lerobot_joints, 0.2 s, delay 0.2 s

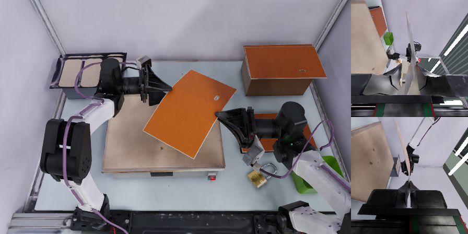R joints 18 63 36 27 -72 -89, 242 -67 298, -1 100 0, 1 0 100, 3. L joints -7 98 63 28 77 -86, 341 87 280, 10 -100 -2, 5 -1 100, 42. Camera -169 34 937, 54 3 -84, 4 -100 -2
{"right_j1.pos": 18.5, "right_j2.pos": 62.9, "right_j3.pos": 35.8, "right_j4.pos": 26.8, "right_j5.pos": -72.3, "right_j6.pos": -89.4, "right_grip.pos": 4, "left_j1.pos": -7.2, "left_j2.pos": 98.2, "left_j3.pos": 62.5, "left_j4.pos": 28.4, "left_j5.pos": 77.0, "left_j6.pos": -86.2, "left_grip.pos": 48}

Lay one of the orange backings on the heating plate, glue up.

{"right_j1.pos": 18.5, "right_j2.pos": 62.9, "right_j3.pos": 35.8, "right_j4.pos": 26.8, "right_j5.pos": -72.3, "right_j6.pos": -89.4, "right_grip.pos": 0, "left_j1.pos": -8.0, "left_j2.pos": 95.4, "left_j3.pos": 62.0, "left_j4.pos": 29.9, "left_j5.pos": 74.7, "left_j6.pos": -87.1, "left_grip.pos": 47}
